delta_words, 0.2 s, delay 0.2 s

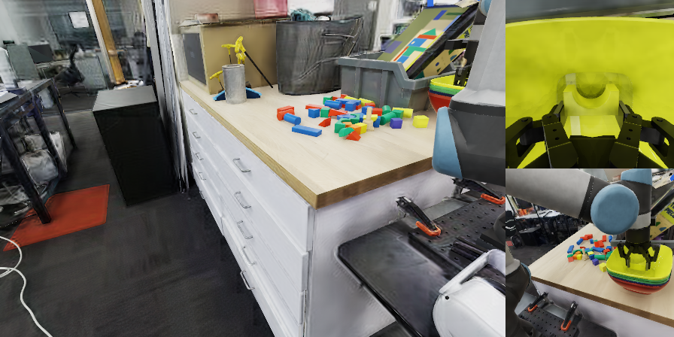R 642 231 816, 0 100 0, 92 0 38, 56. Camera 303, -3 47 88, 100 6 0

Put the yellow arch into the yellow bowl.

R left 1 down 3 near 1 tipaway 0 close 40
